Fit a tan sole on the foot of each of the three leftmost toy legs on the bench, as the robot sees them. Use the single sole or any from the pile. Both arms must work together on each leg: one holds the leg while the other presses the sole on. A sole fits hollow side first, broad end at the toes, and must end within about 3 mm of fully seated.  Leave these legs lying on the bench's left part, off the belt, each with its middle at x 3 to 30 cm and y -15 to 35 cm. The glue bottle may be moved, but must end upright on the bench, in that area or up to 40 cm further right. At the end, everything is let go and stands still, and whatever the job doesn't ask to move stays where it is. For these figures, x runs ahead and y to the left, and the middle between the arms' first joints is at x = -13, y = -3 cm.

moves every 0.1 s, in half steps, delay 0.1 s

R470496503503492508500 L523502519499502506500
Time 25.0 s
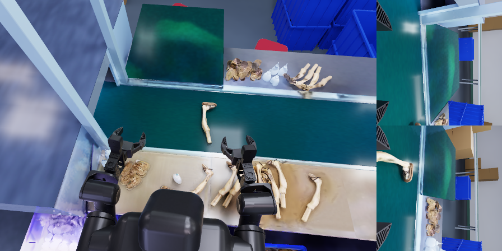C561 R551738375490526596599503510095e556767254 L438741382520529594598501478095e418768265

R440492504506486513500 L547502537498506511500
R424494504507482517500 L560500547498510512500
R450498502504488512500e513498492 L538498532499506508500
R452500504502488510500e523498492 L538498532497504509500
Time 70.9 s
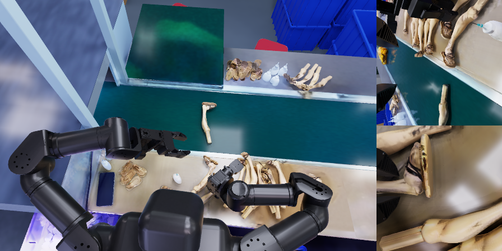C561 R531784319497600500566502425030e608706294 L499730354571567520476496597056e381675314

L444526456497514509500
L465516471499508504500
R511476506502494502500 L467518473499508506500
R522452513507488503500 L457524462499514508500
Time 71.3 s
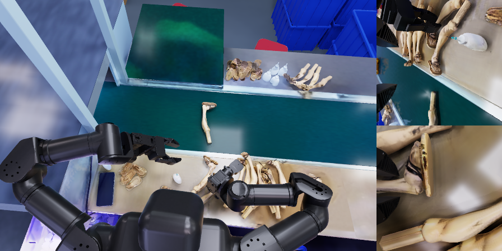C561 R531783319497600500566502425030e608705293 L490735348569571514484496599056e375677309

R529438520511488502500 L447528458499514508500
R518460511506492501500 L465518471499508506500
R535480517506492501500 L475528472499510508500
R558490519506490501500 L472542466500516510500
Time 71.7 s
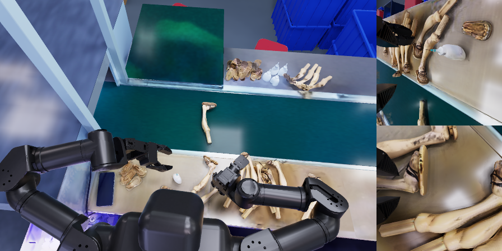C561 R537774321495600504573506432030e614699283 L482740340565575508494495600056e370680303

R574488529508492499500 L467552457498518512500
R546492521506494499500 L479534471497510509500
R537494526504490497500 L488540474497510509500e501518506
R540494532499482496500 L489556471500514512500e506522515
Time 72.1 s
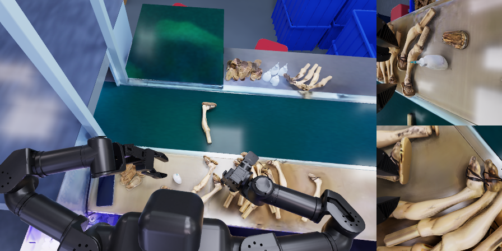C561 R547773325495600507578508438030e618696273 L477748335560580502504495600056e369682303

R551492540497482494500 L492570461498518514500
R535494527499490496500 L498544472497512509500
R525498526498488498500 L496546472497512509500
R523502529495480497500 L494558473500516512500
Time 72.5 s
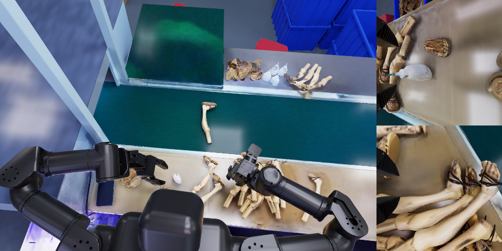C561 R554772331497600505584505446030e618695272 L475758330554584497512496599056e371685305

R526502538495480497500 L494566462498518514500
R518500525496488499500 L496546472498512511500
R522500523498490498500 L495536479497510509500
R524502521500488498500 L495536483499508506500
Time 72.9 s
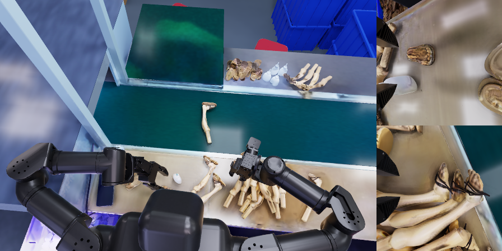C561 R558772336498600502590502457030e617695276 L474768325547588492523497597056e374687310

R524504521500490498500 L497534480499508506500
R519504517500492500500 L497528482499508506500
R516502514500492500500 L498522488499506506500
R514502512498494500500 L496520488499504504500
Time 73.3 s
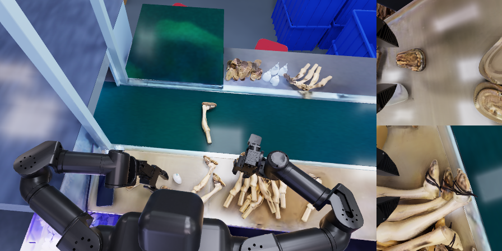C561 R562773339499600501594501465030e617695278 L474774322542590489528498596056e376688312

R510502511498496500500 L497516492498504502500
R509502509500496500500 L499516492498504502500
R509502509500494500500 L501514492498504502500
R509502509 L499514494501504504500
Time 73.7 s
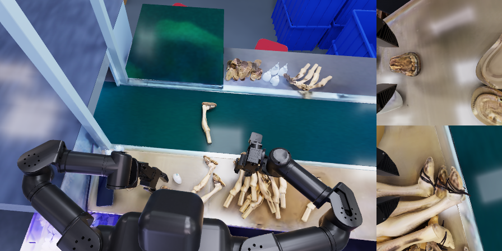C561 R564773340499600500595501468030e616695279 L473777321540591488531499595056e377689314

R505500507 L499510496
L500506498
hold
hold
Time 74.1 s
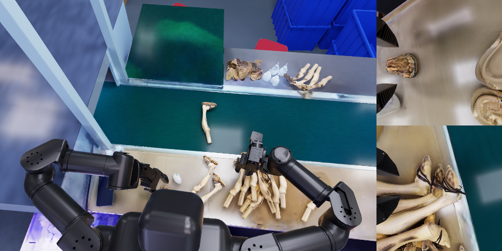C561 R565774341499600500595500469030e616695279 L473779320539591488532499595056e378689315

hold
R502506500500498500500 L498506500
R502512500 L498510500498498500500
R502514498 L498510500
R502514498500498498500 L500510500
R502516498 L500510502
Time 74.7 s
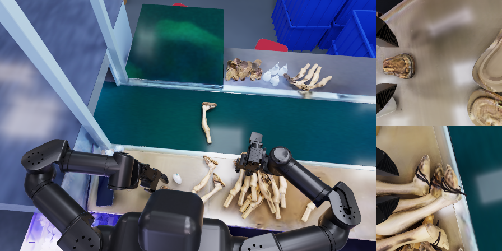C561 R565776342500600500595500470030e616696280 L473780320539591487531500595056e378690315

R502514498 L498510502
R502514498 L498510502
R502514500 L500512500
R500514498 L500510500
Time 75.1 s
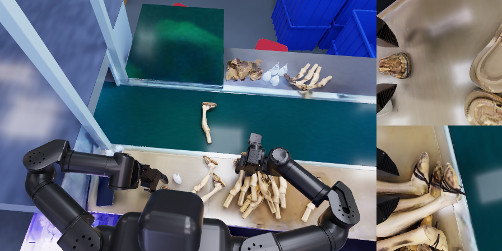C561 R566778341500600500596500470030e616696280 L472783320539591488531500595056e378691315

R500514498 L500510500
R500516500 L502512500
R502514500 L502512500
R502508500 L500510500
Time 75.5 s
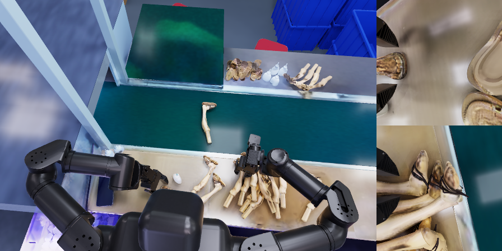C561 R565781341500600500596500471030e616697280 L473785320539591487531500595056e379692315

L500510502
L500510502
L500510500
L500510500
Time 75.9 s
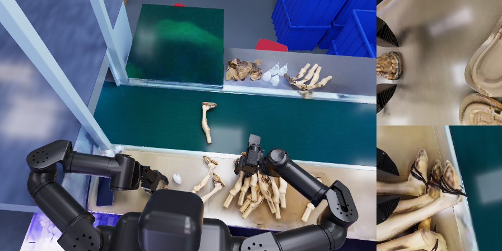C561 R565781341500600500596500470030e616697280 L472787320539591487531500595056e379693316

R500500500 L500500500
L500500500
L500498500
hold
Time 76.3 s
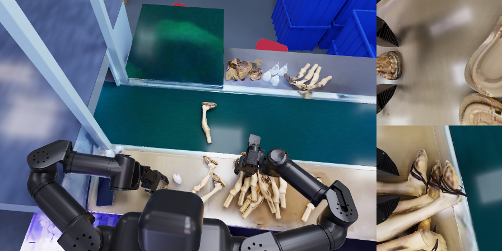C561 R565781342500600500596500470030e616697281 L473787320539591487531500595057e379693316

hold
hold
R500508500
R502518498 L498496502
R498522498
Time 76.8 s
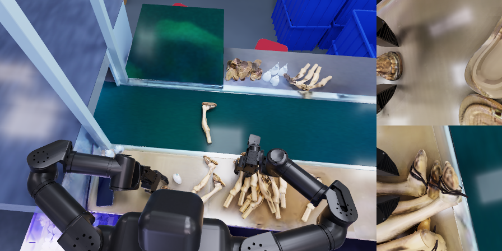C561 R565782342500600500596500470030e615697281 L473787320539591487531500595057e379693316

R492520499
R490510504500498502470 L500500500500498500460
R496502501500498502470 L500500500500498500460
R498498502500500500479 L500500500500500500460
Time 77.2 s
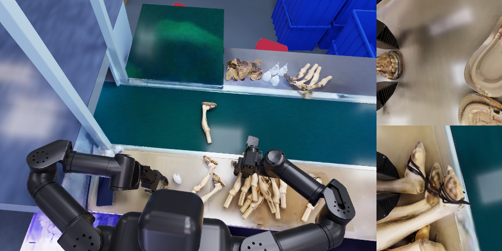C561 R564785341500600500596500471021e615698282 L473786320539591488531500595043e379693315

R498498502500500500480 L498502500500500500460
R498498500500500500480 L500502500500500500460
R498498500502500500480 L500502500500500500460
R498490502 L498494500
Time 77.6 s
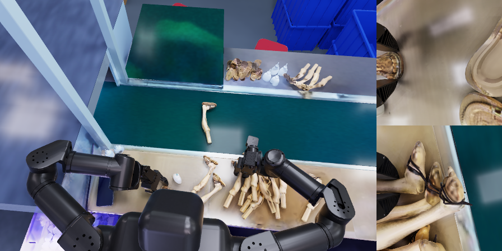C561 R564785341500600500596500471021e615698282 L473786321539591488531500595043e379692315

R500484502 L500486500
R485454508501496504490 L480454515508502509490
R470428513503494508490 L464424528517504516490
R450426528506490513490 L453424546525506518490
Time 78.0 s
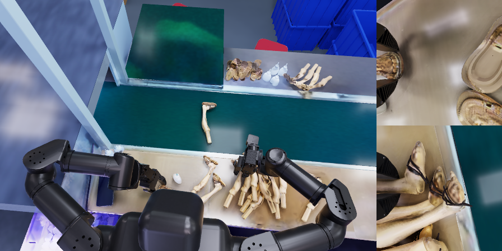C561 R562777342498600500596502472021e615696283 L468779323533594491532498595043e378688314

R438438532507488517490 L445440549526506522490
R435452535507488517490 L445452547526506522490
R438460532506488515490 L450456541524506521490
R453472524506492511490 L462468526517504516490
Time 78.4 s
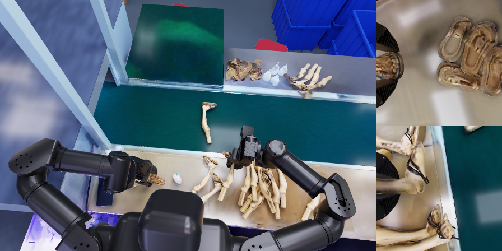C561 R551768348487599503597513480021e613694287 L458769331519598505536488592043e378679312

R454472526506492511490 L462470530517506516490
R446468527504490514490 L455466534519506517490
R451470524504490512490 L462470528517504516490
R454472526504492512490 L460470529517504516490
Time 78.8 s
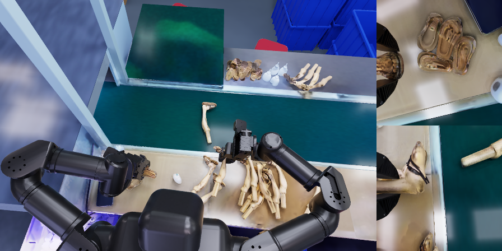C561 R540763352478598505597522487021e610694292 L450763338508598517541481589043e377672309

R446468527505490515490 L453466534519506519490
R451470524506490513490 L460470527515504516490
R453472524506492511490 L460470527515504516490
R446468527504490514490 L453466534519506519490
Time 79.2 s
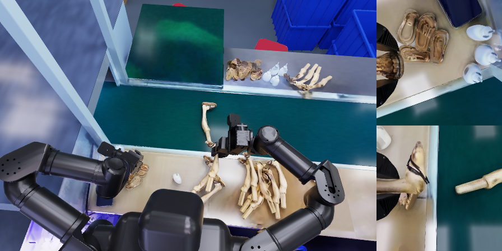C561 R531758357469595506595531494021e607693298 L441757344498596528546476586043e377666306

R451472524504492512490 L460470529517504516490e510452476
R453472524504492512490e478510526 L460470527517504516490e512448476
R443470525505490515490e474514528 L453464534519506519490
R449474522504492514490 L460470529515504516490
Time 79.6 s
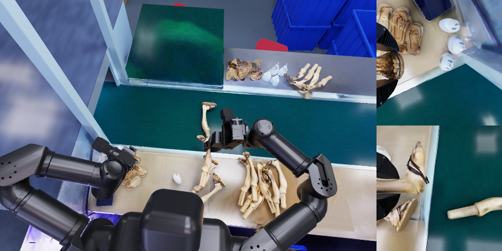C561 R518751362459591506591541502021e601694304 L431750352486589543553470579043e379656301

R449478520502494514490 L466472530515504516490
R440478520501494518490 L468466540519508517490
R448482517501494516490 L473470535516508514490
R450488514499496516490 L500474538514512510490e532462495
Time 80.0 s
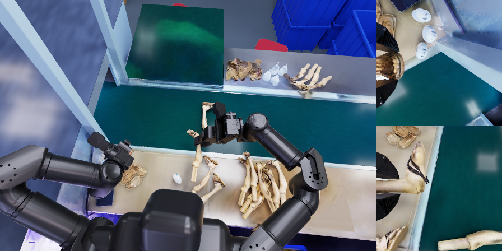C561 R509748365450586505587550506021e597695309 L426745358480583552559468574043e382650298

R439490514497496521490 L526474550513518508490e544462507
R443492511497496519490 L529474552513516508490
R447492513497498517490 L532478549513516506490
R441490512495498519490 L542482550511518504490
